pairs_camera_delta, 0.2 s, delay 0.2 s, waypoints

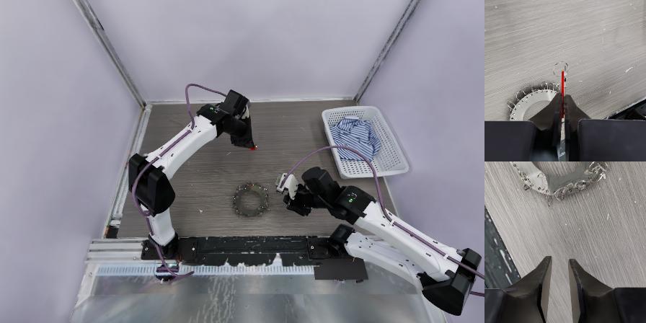R 168 151 759, -57 16 81, 38 -82 43, 19. L 35 -63 803, 48 12 87, 88 -10 -47, 3. Camera 856, -3 -49 -87

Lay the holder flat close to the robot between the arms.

R: position x=+54 y=-9 z=-33 rotation rx=-0.8 ry=+8.5 rz=+12.6 grip=+1 | L: position x=+69 y=+6 z=+25 rotation rx=+1.6 ry=+2.2 rz=-1.9 grip=-3
